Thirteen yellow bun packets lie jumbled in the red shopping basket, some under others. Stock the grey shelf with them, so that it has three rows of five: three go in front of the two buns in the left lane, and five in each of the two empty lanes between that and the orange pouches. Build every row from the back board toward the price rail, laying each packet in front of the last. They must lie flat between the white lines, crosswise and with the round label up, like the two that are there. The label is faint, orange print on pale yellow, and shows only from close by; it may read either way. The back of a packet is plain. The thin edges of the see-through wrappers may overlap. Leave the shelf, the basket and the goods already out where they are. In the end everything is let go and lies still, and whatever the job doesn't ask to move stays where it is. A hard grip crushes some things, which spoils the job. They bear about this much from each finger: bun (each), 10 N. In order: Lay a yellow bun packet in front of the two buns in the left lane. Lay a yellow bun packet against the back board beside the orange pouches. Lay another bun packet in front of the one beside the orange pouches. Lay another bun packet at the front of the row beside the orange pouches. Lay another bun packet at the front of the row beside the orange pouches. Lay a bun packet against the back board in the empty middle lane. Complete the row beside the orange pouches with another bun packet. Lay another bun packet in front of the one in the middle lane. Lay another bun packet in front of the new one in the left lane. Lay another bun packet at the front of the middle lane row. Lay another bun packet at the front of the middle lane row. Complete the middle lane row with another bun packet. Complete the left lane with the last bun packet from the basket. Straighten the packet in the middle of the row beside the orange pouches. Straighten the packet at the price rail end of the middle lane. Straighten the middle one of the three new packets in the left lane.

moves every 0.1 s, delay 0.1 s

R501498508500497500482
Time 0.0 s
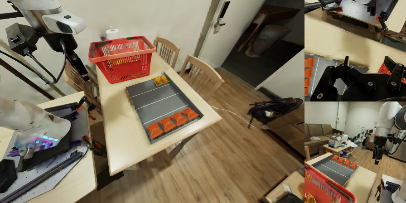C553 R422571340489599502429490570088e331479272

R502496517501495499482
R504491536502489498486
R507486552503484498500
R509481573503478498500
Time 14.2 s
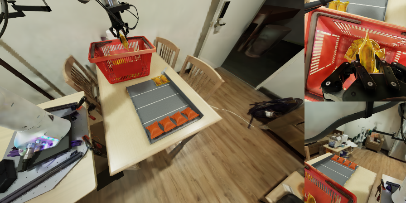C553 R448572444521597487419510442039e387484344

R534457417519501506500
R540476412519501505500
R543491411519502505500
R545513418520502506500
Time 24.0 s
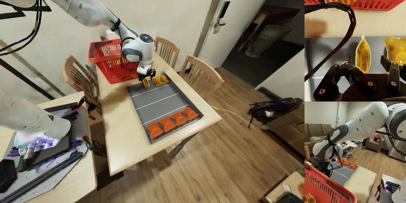C553 R487635405493597522591497542074e403501353

R513498499503497492500
R518510500503498492500
R514519501502498494500
R511524501501499496500
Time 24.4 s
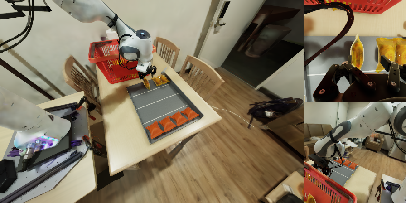C553 R491629406501597526589487543074e402497351

R514521504
R520517509
R526512513
R529511516
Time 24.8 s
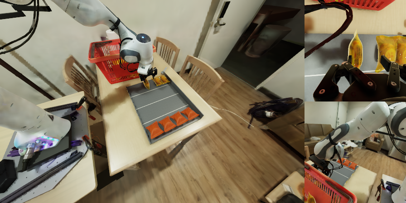C553 R493632406503596526589485543074e404500352

R529512516
R528515516
R527518515
R527519515
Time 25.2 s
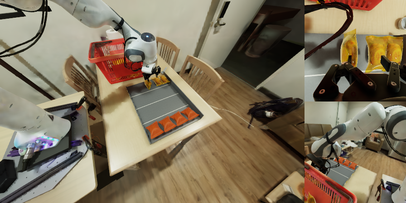C553 R500632409505596528588483544074e407504353

R527521515
R527522515
R522520513
R516517510
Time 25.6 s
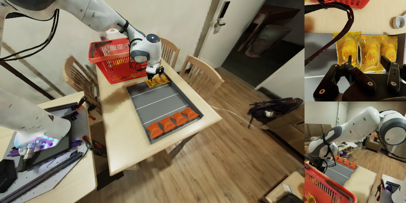C553 R506634412505596528588483544074e410509355

R510508506
R505499503
R501484499
R498472495498499502500
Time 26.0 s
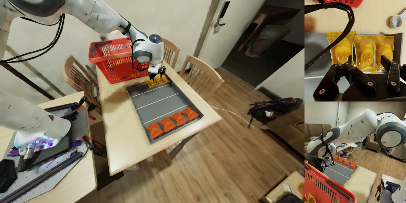C553 R509634414505596528588482544074e412511355

R488462483498499502500
R479456471498500502500
R468466461498500503500
R460477456497500503500
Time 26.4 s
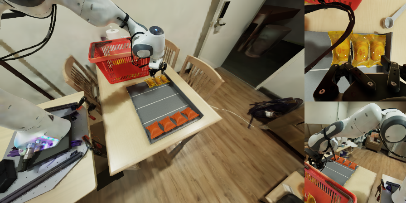C553 R510624411506596529588482543074e410505352

R465489466497499503500
R474497476497498501500
R484501486497498500500
R491503491497498499500
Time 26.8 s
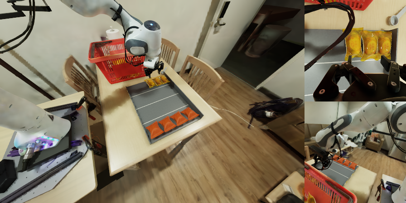C553 R502619403503596528589485542074e405496347

R495504494497498499500
R497503494498498498500
R498502496
R499501497
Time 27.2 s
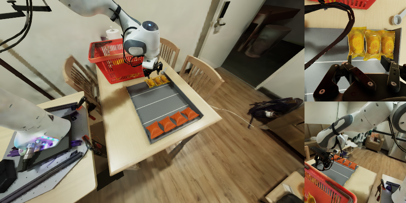C553 R501619402503596527589485544074e404495347

hold
hold
hold
hold
